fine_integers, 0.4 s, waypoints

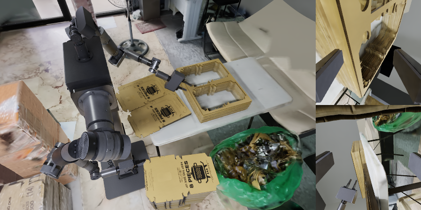R 142 -270 10, 99 3 -16, -16 15 -98, 80. L 614 140 138, 80 -38 -46, 50 0 87, 50. Camera 88 -731 1238, 19 57 -80, 95 -32 0
14233,-26990,980,-12193,13773,-10012,8000,61391,13968,13849,16432,13106,5649,4994

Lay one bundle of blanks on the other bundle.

14233,-26992,986,-12191,13772,-10013,8000,58309,14406,15555,16445,13155,5692,6339
